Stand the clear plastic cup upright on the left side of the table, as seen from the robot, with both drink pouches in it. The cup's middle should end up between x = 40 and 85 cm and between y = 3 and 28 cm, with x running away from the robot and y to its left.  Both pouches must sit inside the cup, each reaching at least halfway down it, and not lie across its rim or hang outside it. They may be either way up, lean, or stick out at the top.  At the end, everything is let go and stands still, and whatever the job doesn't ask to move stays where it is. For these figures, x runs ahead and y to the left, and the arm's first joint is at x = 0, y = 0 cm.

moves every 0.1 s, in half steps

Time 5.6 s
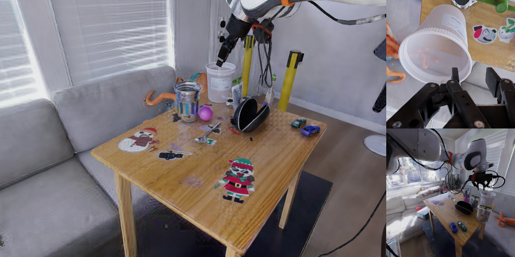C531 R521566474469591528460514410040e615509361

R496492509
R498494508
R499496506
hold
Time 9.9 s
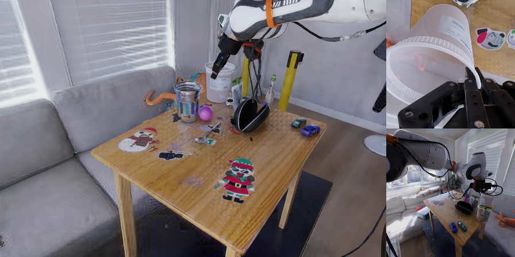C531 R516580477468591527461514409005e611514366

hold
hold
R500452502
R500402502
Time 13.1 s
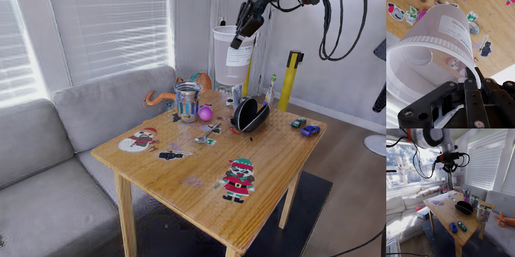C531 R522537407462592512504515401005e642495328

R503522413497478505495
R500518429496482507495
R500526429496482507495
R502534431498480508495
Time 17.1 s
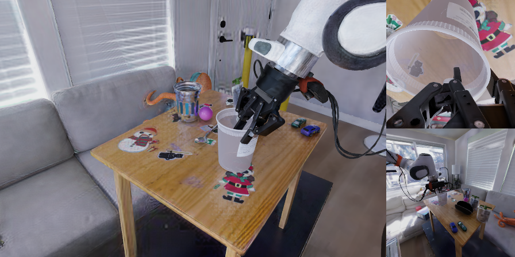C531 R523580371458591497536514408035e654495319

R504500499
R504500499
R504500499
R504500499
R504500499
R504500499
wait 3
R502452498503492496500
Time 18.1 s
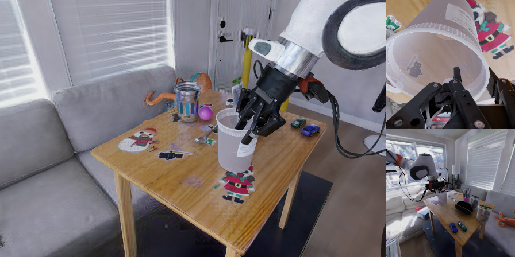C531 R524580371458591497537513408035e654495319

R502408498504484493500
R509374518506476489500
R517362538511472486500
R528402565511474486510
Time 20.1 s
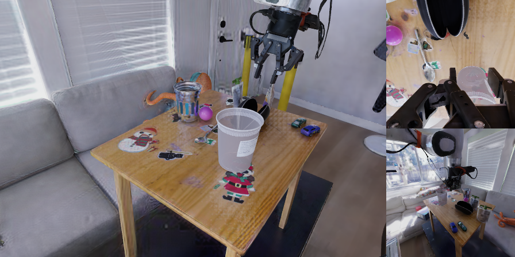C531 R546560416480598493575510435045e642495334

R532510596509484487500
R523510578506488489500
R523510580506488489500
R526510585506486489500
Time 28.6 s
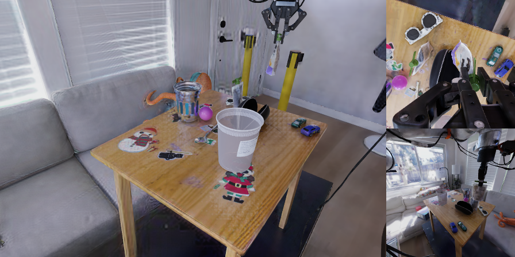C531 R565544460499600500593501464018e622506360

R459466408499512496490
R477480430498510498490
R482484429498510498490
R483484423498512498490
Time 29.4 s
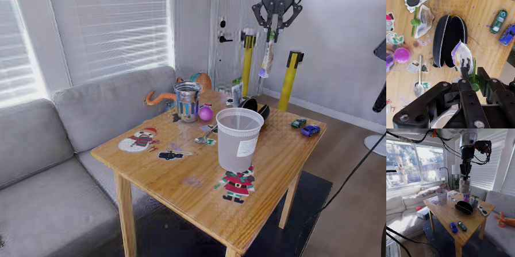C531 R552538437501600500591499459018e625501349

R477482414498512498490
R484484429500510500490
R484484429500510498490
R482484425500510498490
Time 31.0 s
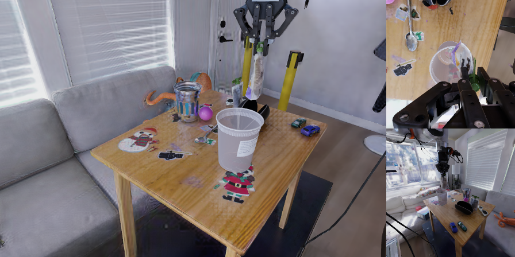C531 R534537393503600498587496451018e630497335

R480502455502510502490
R482502460502510502490
R482500466502510502490
R487498473502508502490
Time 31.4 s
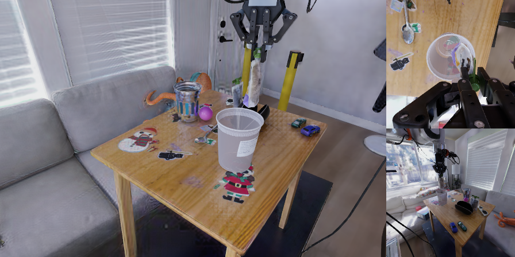C531 R531538386504600498586496450018e631496334

R488496479502508502490
R492494488502508502490
R492492490501508504490
R492492490501508504490
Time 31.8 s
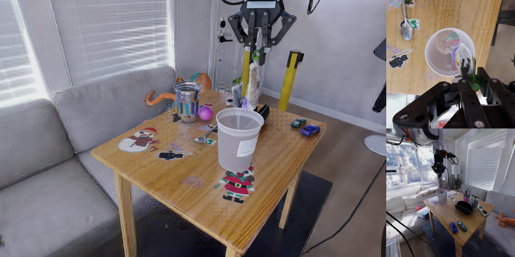C531 R530539383504600498586496449018e631496333

R490494488501506504490
R492494490501506504490
R491494492501506504490
R493492493502506502490
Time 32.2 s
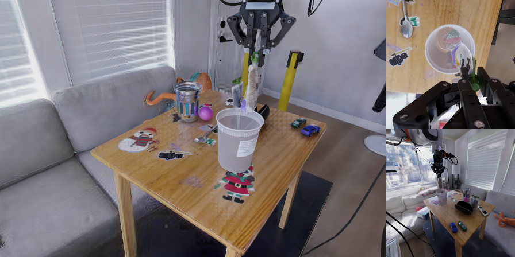C531 R529539382504600499586496449018e631496333

R495492495502506502490
R496490497502506502490
R498490502502506502490
R497490504502506502490
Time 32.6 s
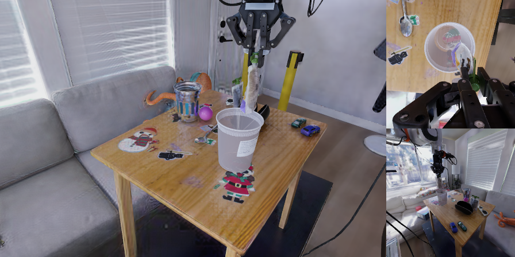C531 R529539381504600499586496449018e631496333

R499490504502506502490
R499490504502506502490
R499492504500506502490
R497494504
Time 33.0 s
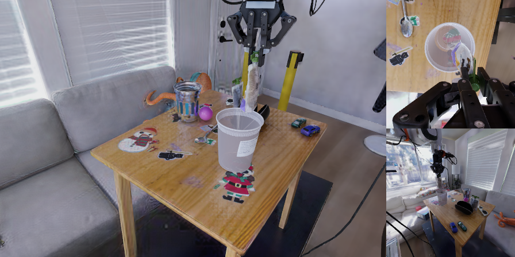C531 R529538381503600499585497447018e631496333

R497496504
R497498504
R497498504
R497498504
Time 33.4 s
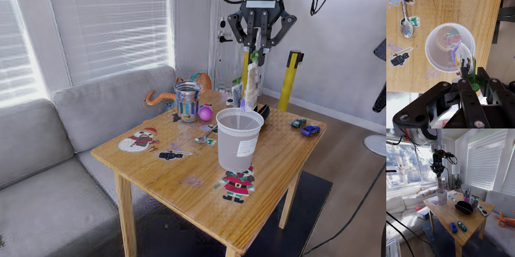C531 R529538381503600499584497447018e631496333

R497498504
R496498501
R496498499
R496500499
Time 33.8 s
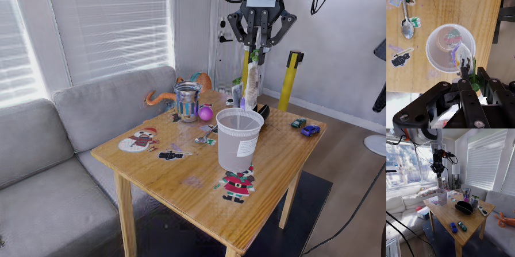C531 R529538381503600499584497446018e631496333

hold
hold
hold
hold
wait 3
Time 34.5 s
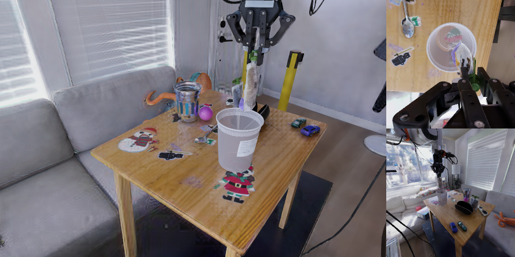C531 R529538381503600499584497446018e631496333

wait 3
R504528499
R505558497
R507578497
R507596497
R509604496
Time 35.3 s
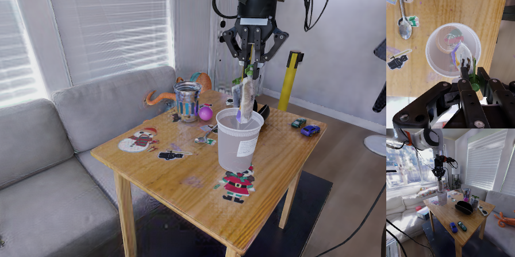C531 R528546382504600498584495446018e631496333

R513598495
R518598493
R520596492
R522590490503498505490
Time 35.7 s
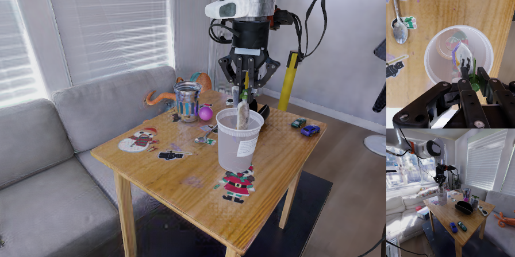C531 R527560382505600497584495446018e631496333

R522580490503498505490
R522568490503498505490
R520556490503498505490
R520546490
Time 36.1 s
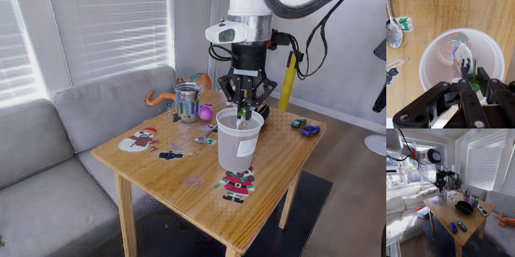C531 R527571382505600498584495446018e632496333

R520536492
R520530492
R518526491
R518524491
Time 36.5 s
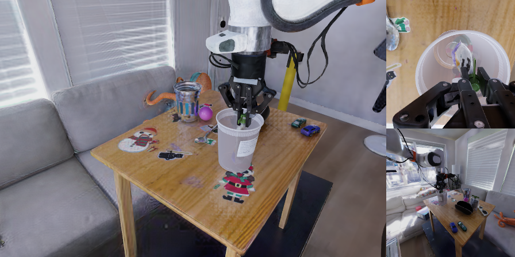C531 R527576382504600498584495446018e632496332

R518518491
R516516491
R516514493
R516514493
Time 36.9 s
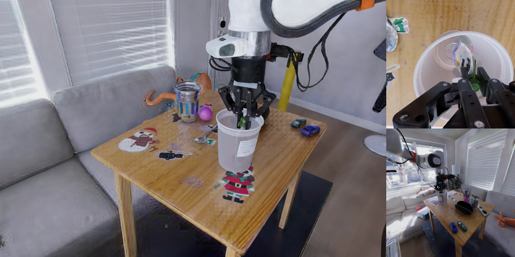C531 R527578382504600498584495446018e632496332

R516512493
R516510493
R516508493
R516506493503498505514
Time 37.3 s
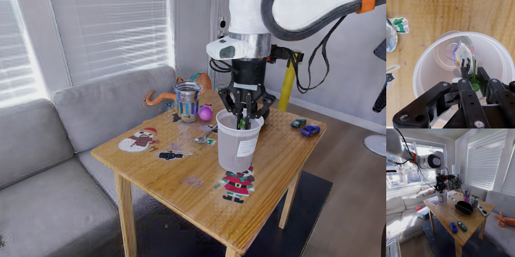C531 R527579382504600498584496446018e632496332

R516504493502498502510
R514504493502498502510
R509504496
R505506497
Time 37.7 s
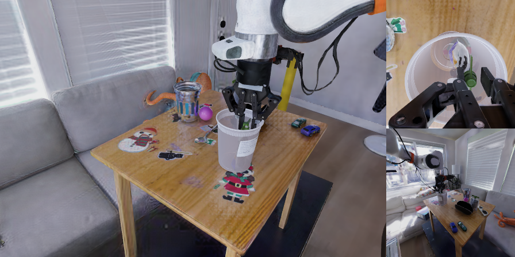C531 R529579381502600499585498447027e635495331

R500506500
R498504502
R496502501
R496500501
R496500501
R496500501
R496500501
R496500501
R496500501
R496500501
R496500501
R496500501
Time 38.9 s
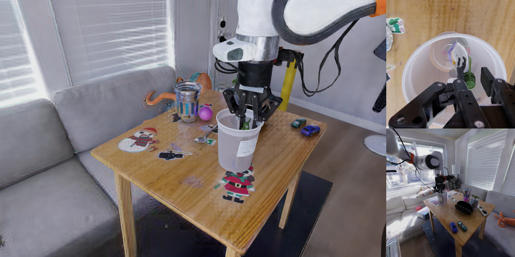C531 R530580381502600499585498447027e636495331

R496498501
R496498501
hold
hold
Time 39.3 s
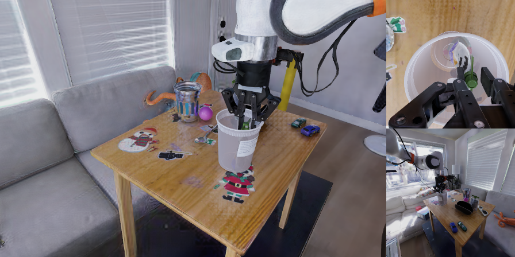C531 R529580381502600499585498447027e635495331

hold
R502450500500504498500
R504404499500506500500
R506372522500510500500
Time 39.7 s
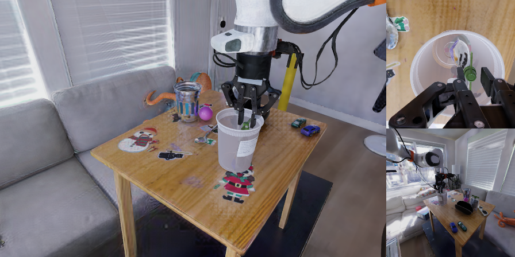C531 R528573381502600499585498447027e635495331

R507360544500514500500
R512402570500514500517
R511448588500514498517
R509490598498512498515
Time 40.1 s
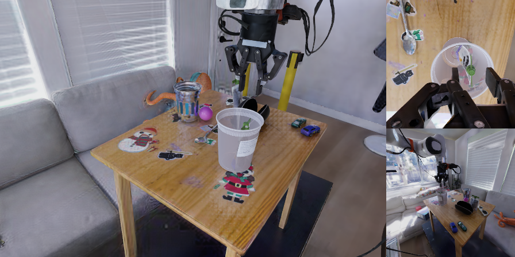C531 R530558391500600500581500442042e634496332

R505510578499506496505
R504514580499504496500
R504510582501504496500
R506506593
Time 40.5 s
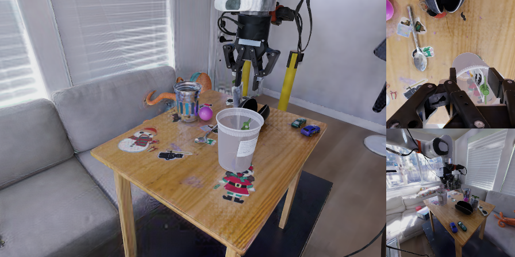C531 R530560401500600499580499439045e630497336

R507502577500504498500
R506502581
R506504583500504498500
R506504591500504498500
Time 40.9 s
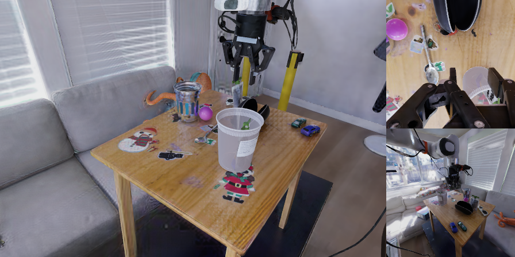C531 R531561413500600500578500438045e626498341

R507504575
R507504577498504498500
R504504580498504498500
R505504589498506498500
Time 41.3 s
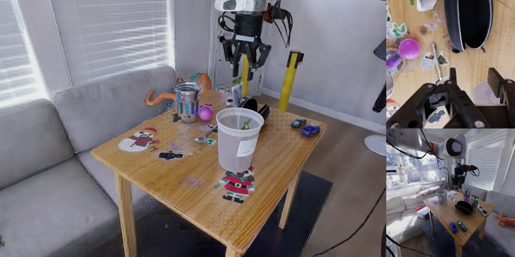C531 R532562425500600500577500436045e622501346

R501504574
R501504576
R498504579498504500500
R500502590
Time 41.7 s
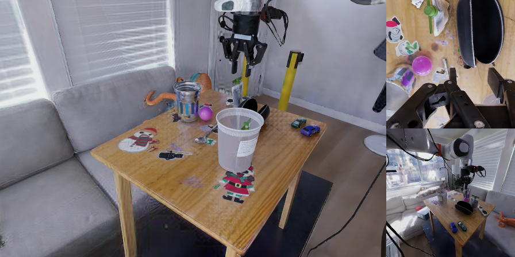C531 R533564437501600500575500434045e617505353

R500502573498504500500
R500502571498504500500
R497502565
R496500560500504500500
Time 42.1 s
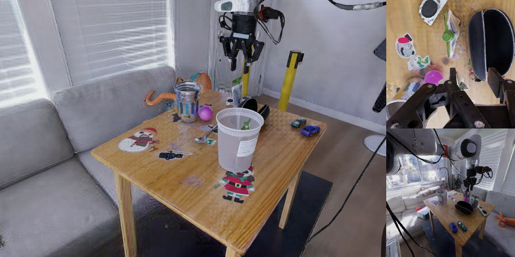C531 R534565449501600500574500432045e612511360

R497498555
R497498546
R496496538
R498496530
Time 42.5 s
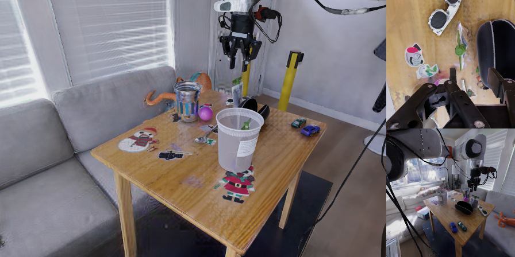C531 R534566456501600500573500431045e609515365

R498496520
R498494518
R499494516
R500494518
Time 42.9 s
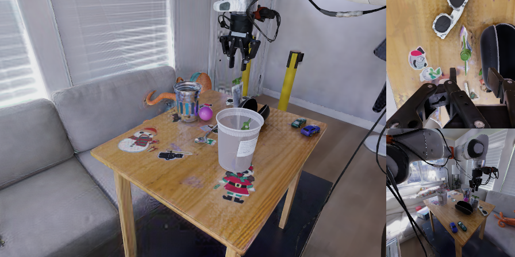C531 R534566459501600500573500431045e608518368

R499496514
R500496512
R500496510
R500496508
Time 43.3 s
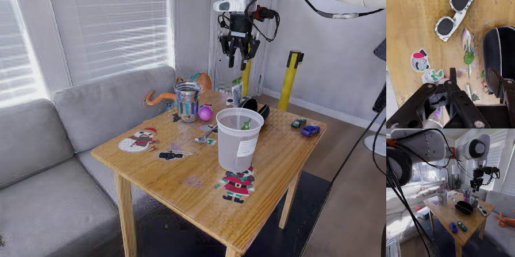C531 R534566461501600500573500431045e607520370

R501494504
R500494502
R500494500
R500494500
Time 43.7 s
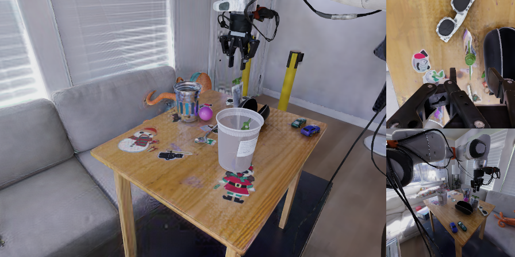C531 R534566461501600500573500431045e606520370

R500496498
R500496500
hold
hold
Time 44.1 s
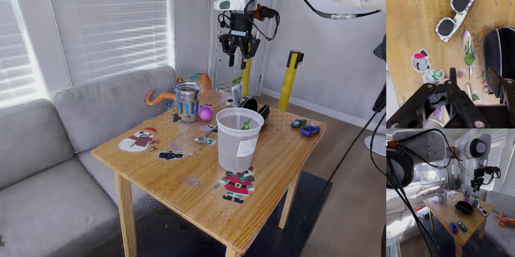C531 R534565462500600500573500431045e606521371

hold
hold
hold
hold
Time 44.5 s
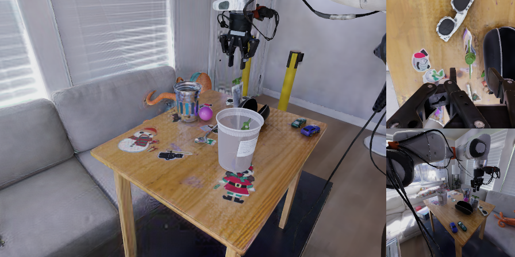C531 R534565461501600500573500432045e606521370

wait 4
R509522498500492502500
R515546499500482500500
R515564499500482502500
R515568495500486502500
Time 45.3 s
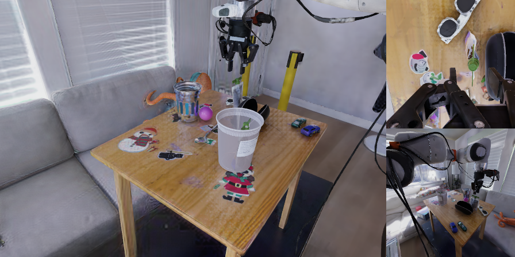C531 R534572463501600500577499436045e606521370

R516560491500492502500
R517546487
R515534485
R513522484
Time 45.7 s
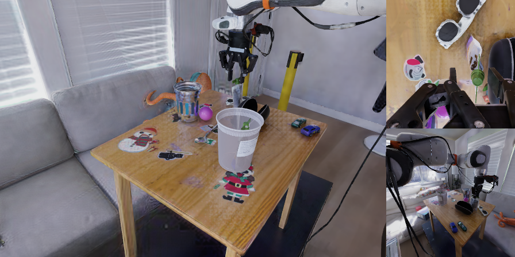C531 R535579463502600499578498438045e607520370

R511516486
R509516485
R507516487
R507516487
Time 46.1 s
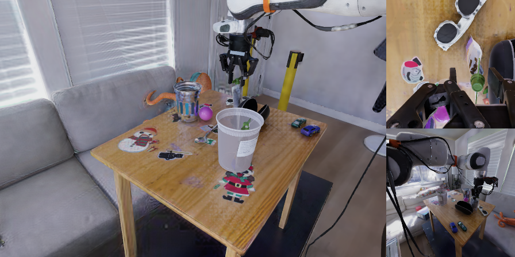C531 R535582463501600499578498438045e607519369

R505514487
R505504487
R505494487
R505492487504496503460
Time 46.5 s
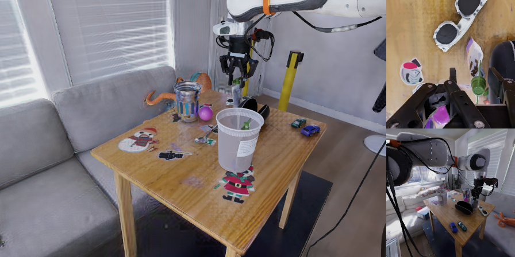C531 R535583463501600499578498438044e607519369

R505492487504496503460
R505496487502498502460
R505500487502498502468
R505502487502498500478
